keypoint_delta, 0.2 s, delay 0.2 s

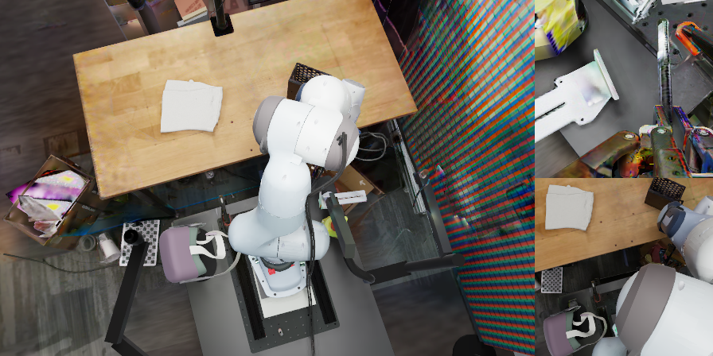R 161 1369 385, -28 75 -60, -90 1 43, 10. Camera 1422, 0 97 26, 100 0 0

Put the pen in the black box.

R508418528476527549500527549
